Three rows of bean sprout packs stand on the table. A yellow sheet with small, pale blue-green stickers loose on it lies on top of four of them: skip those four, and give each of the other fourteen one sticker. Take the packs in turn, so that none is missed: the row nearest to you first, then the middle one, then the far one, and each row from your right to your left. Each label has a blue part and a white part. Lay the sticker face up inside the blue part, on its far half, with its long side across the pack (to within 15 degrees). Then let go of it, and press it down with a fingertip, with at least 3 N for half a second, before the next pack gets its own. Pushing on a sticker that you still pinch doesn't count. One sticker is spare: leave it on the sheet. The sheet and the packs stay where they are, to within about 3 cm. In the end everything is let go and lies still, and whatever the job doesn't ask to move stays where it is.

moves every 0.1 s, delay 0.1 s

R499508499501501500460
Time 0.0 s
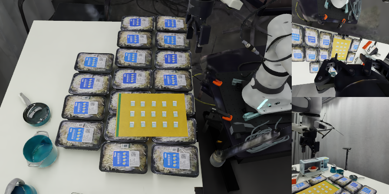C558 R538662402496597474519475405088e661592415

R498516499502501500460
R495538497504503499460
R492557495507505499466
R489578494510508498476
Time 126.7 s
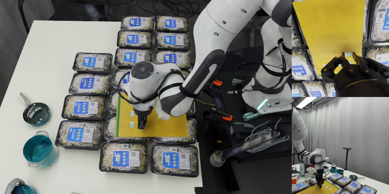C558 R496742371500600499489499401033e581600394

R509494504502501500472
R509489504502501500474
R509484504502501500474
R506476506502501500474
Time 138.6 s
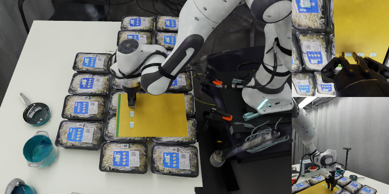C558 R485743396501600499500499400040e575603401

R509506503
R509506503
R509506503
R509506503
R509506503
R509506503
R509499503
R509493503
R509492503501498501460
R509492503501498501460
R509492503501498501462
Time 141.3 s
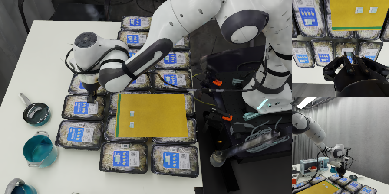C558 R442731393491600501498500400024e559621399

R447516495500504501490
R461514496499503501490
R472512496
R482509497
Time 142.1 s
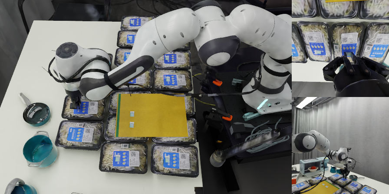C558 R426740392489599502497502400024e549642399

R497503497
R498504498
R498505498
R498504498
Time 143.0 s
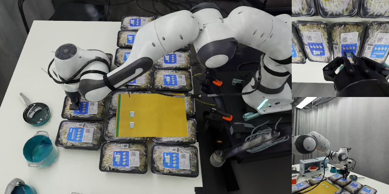C558 R425741392490599502496501400024e548644399

R499503498
R500503498
R500503498
R500501498499502500516
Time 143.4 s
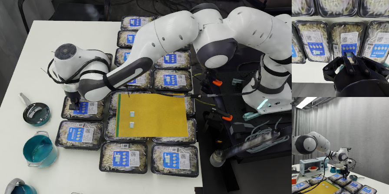C558 R425741392490599502496501400024e548645399

R500499498499502500516
R500492498499501500516
R500485499499501500510
R499481500
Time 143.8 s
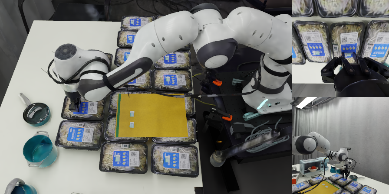C558 R425741392490599501495501400040e548645399

R499478503
R499481509
R499485514
R499492517
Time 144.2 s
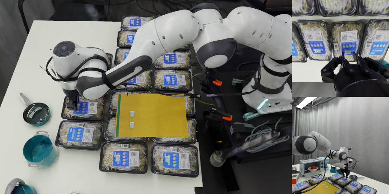C558 R424739393489599501495500400040e548645400

R498498516
R499501510
R499503504
R500503500
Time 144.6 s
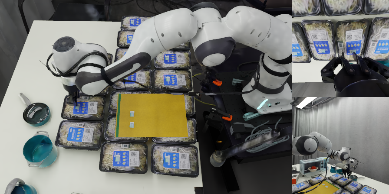C558 R424739398490599501492500400040e548646402

R499501498
R499500498
R499501499
R499505499
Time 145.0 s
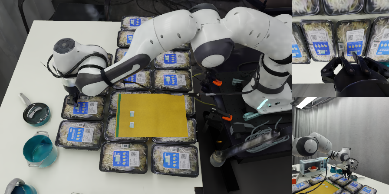C558 R424741398490599501492501400040e547647402

R499509499
R499509499
R499509499
R499509499
R500509499
R500509499
R500509499
R500509499
R500509499
R500495499
R500481499
R505474498
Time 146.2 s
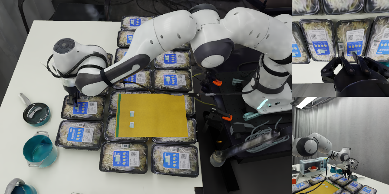C558 R423741398490599501493500400040e547647402

R509467498
R525468495500498498500
R542471493500499496500
R566478488500500495500
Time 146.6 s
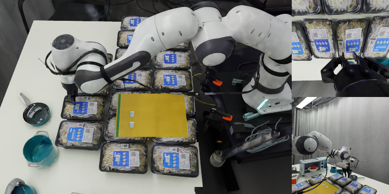C558 R423736397489599501493500400040e549643401

R584483486500501495500
R602488484500503495500
R617490485500504494500
R627498488501505493500
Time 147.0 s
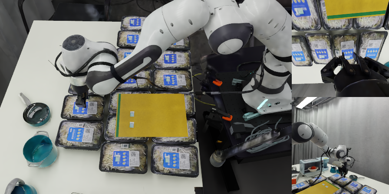C558 R437732391491600500492499400040e556627399

R633508492501505492500
R625515496501504493500
R609512498501504496500
R585506500501503498500
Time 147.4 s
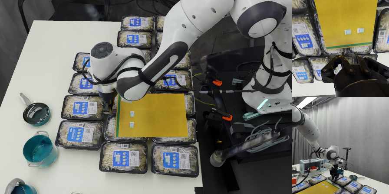C558 R466736385499600499488499401040e568610396

R567502501
R548500502
R535500503
R524500504
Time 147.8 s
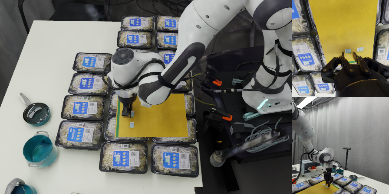C558 R482741383501600499486499401040e575604396

R517499504
R513498504
R511497503
R511499503
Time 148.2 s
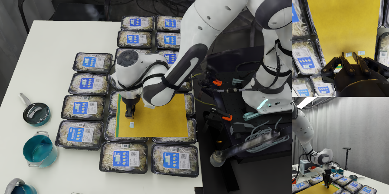C558 R484742384501600499485500401040e575604396

R511501503
R511503503
R511505503
R512505503
R512505503
R512505503
R512505503
R512505503
R512505503
R512505503
R512505503
R512499503
R512493503
R512492503501500500460
R512492503501500500460
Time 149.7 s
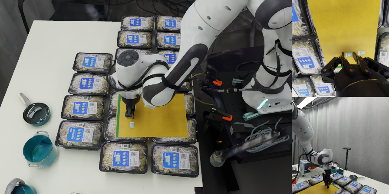C558 R484743384501600499485500401040e575604396

R512491503501500500462
R512491503501500500472
R513486503501500500474
R513481503501500500474
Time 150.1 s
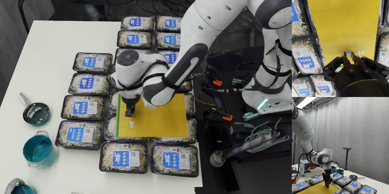C558 R484742384500600499485499401025e576603396

R509473501501500500474
R506467500
R492467495502499502490
R478470491502498503490
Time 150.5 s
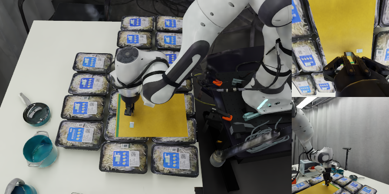C558 R483738383500600499485499401025e577602397

R457478484503497505490
R441485479503497506490
R425494473504496507490
R414501470504496508490
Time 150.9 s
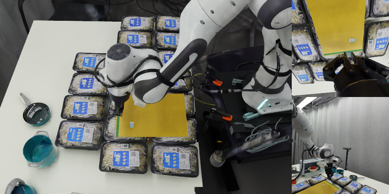C558 R470730377493600498487497401025e575605395

R410507469505496508490
R409510469505496508490
R417512472504496507490
R424513474504496506490
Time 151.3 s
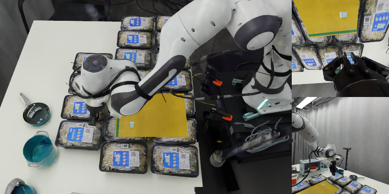C558 R446731368485599499491497400025e563619390

R437513480504497505490
R447512484504498505490
R461510491503499504490
R472508497503499503490
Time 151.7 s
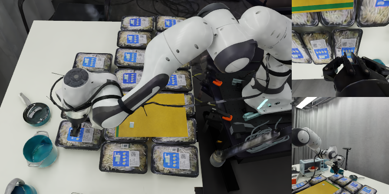C558 R429737360480598499494498400025e554636387

R482504501503499502490
R488501503503499501490
R493498504
R495497504
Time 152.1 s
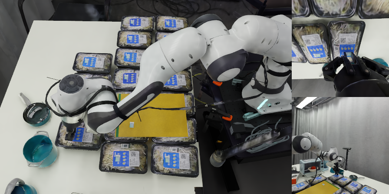C558 R424741359479598499495498400025e551645386

R497498504
R498498504
R499500504
R499503504
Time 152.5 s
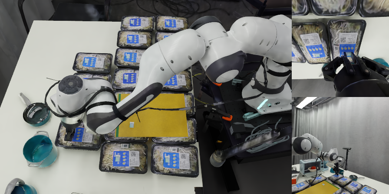C558 R424741359478598499495498400025e551647386

R499502504
R499502504
R500502505
R500502505
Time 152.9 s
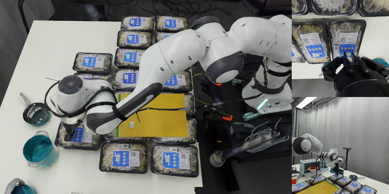C558 R423741359478598499495498400025e550647386

R500502505
R500502505
R500502505
R501502504
R501502503
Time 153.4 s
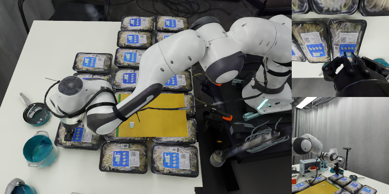C558 R423741359478597501495500400025e550647386

R502502503
R502502503
R502500503501501500516
R502498503501501500516
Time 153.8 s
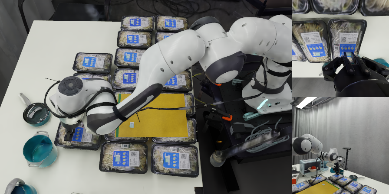C558 R423741359478597501496500400025e550647386

R502492503500501500516
R502485502500500500509
R501480502
R501476503
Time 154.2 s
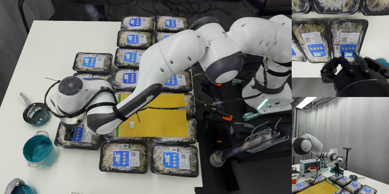C558 R423742360478597501495500400041e550647386

R501477508
R501480514
R502487516
R502493516
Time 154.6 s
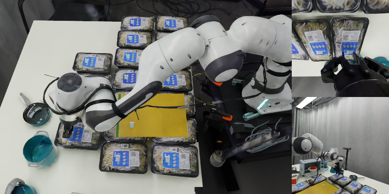C558 R422739363477597502494500400040e550647387

R504497510
R505499504
R505500500
R505499498
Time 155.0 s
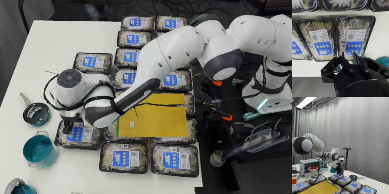C558 R421741366478597502493501400040e550647389

R504499497
R504501497
R503505497
R503509497
R503509497
R503508497
R503508497
R503508497
R503508497
R503508497
R503508497
R503508497
R504502497
R504495497
R508478497
R511460497500498499500
R523442496500498497540
R536427496500498496540
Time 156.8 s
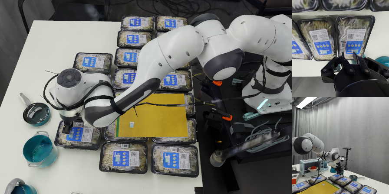C558 R421738366477597502493500400041e550645389

R550427496500498494540
R561433498500498493535
R565448499500498492525
R565460501500498493516
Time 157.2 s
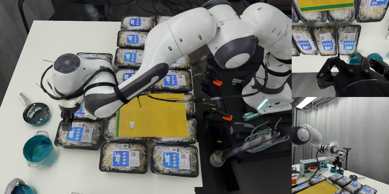C558 R428720364481598501493500400077e556631389

R556472502500498494505
R548480503500499495500
R536486503500499497500
R527489503
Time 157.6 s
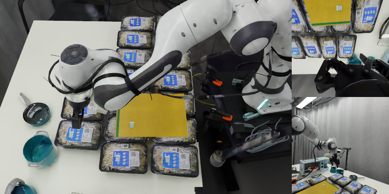C558 R439713364486599501494500400087e562620389

R521490503
R516490502
R514490501
R513489500
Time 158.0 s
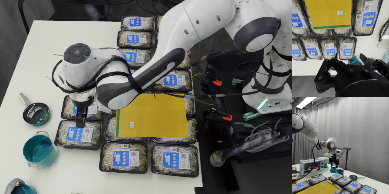C558 R442713364487599501494500400087e564617390

R511490501
R510494502
R508500503
R504504504
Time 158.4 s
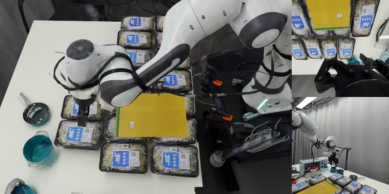C558 R444710364486599501494500400087e566614390

R501506503
R498505501
R497502500
R496500498
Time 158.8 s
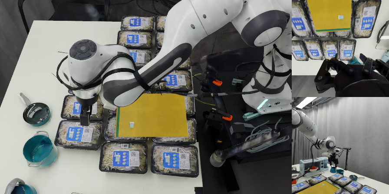C558 R446711365487599501494500400087e567613390

R496500498
R496500498
R496500499
R496500499
R496500499
R497501499
R497501499
R498502500
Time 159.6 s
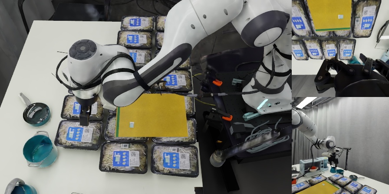C558 R445710365486599501495500400087e567613390

hold
hold
hold
hold
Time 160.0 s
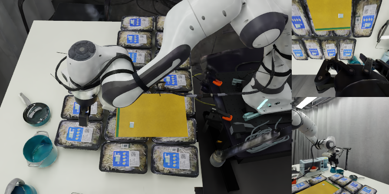C558 R444711365486599501495500400087e567614390

R502499500
R502499500
R502499500
R502499500
R502499500
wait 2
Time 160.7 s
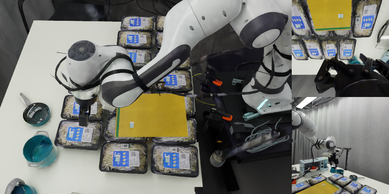C558 R445711365486599501495501400087e567614390

hold
hold
hold
hold
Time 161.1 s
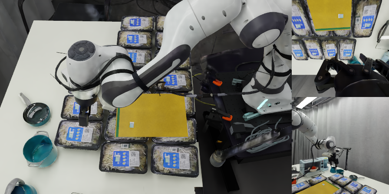C558 R445711365487599501495501400087e567614390

hold
hold
hold
hold
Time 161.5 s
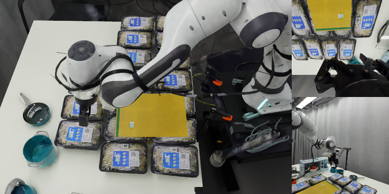C558 R445711365487599501495501400087e567614390

done
